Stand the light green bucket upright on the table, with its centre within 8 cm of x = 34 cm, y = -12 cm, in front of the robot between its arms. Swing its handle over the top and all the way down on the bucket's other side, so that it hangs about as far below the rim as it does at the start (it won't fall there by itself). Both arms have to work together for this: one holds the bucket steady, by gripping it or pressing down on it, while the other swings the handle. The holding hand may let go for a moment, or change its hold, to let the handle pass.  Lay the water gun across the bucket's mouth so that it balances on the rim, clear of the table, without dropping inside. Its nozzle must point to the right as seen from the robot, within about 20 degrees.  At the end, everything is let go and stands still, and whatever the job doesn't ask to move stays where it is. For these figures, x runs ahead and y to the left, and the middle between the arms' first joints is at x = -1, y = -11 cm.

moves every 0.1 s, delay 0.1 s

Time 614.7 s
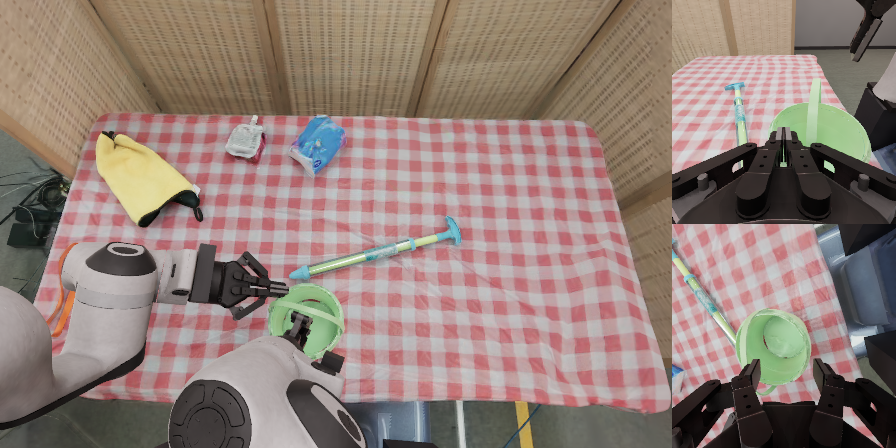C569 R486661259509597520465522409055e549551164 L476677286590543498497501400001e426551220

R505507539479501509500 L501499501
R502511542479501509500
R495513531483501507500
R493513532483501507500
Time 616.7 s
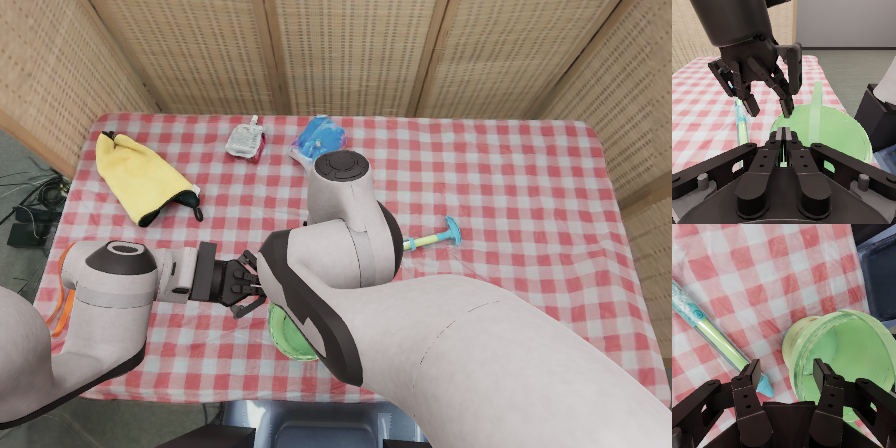C569 R497686290495597476465476410055e539554216 L476677286590543498497501400001e426551220

R483525494503502503500
R484525493503502502500
R485524493502502501500
R486523494502502501500
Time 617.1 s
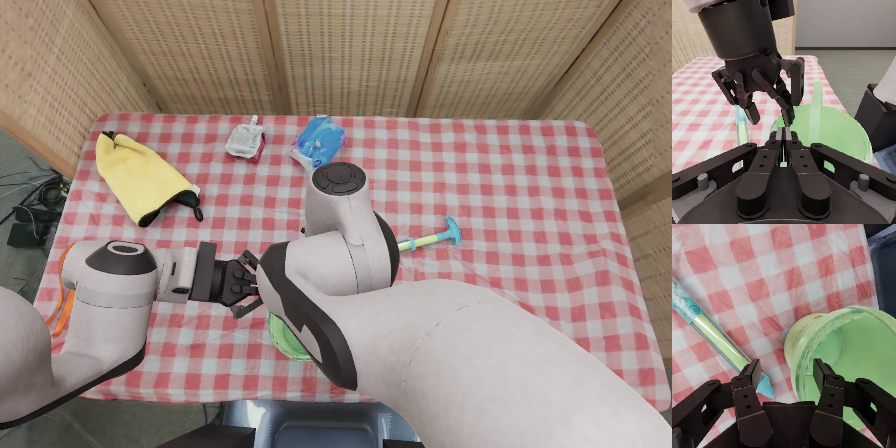C569 R496689290494598480466479409055e539555217 L476677286590543498497501400001e426551220

R486522495502503501500
R487521495509503498500
R488520494515503495500
R489517493513503495500
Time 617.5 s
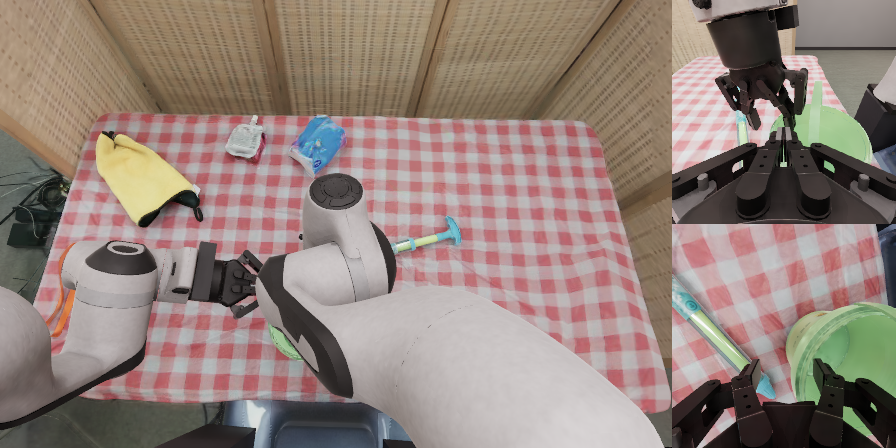C569 R495692290495599486466485407055e538555217 L476677286590543498497501400001e426551220

R491512490508502497500
R494507492503502499500
R498504496502503499500
R499503498502503499500
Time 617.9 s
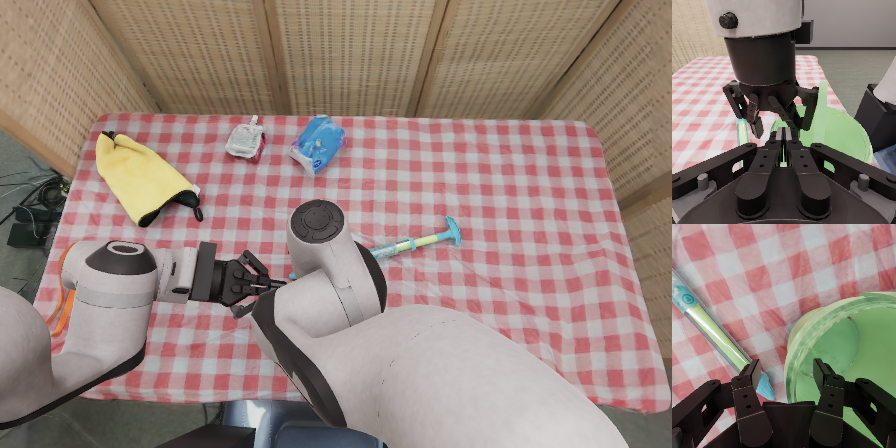C569 R493695289498600493466493406055e537555216 L476677286590543498497501400001e426551220

R499504497502503499500
R497504496
R497504496
R498502497
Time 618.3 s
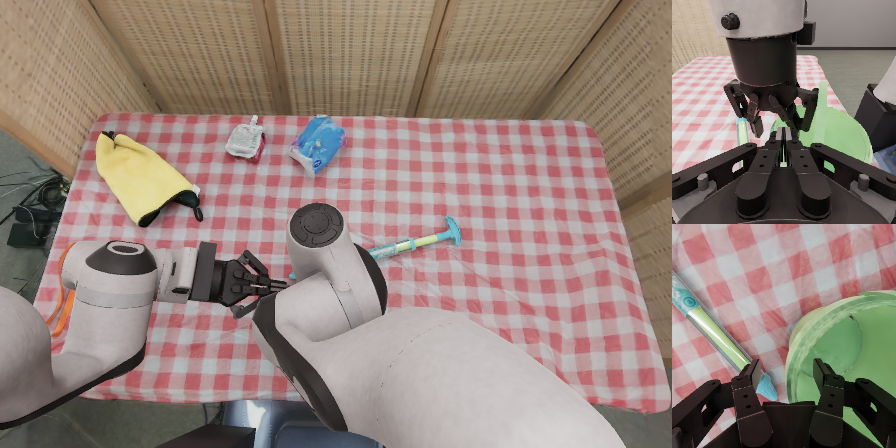C569 R493695289498600495464494407055e536555216 L476677286590543498497500400001e426551220

hold
hold
R501500502
hold
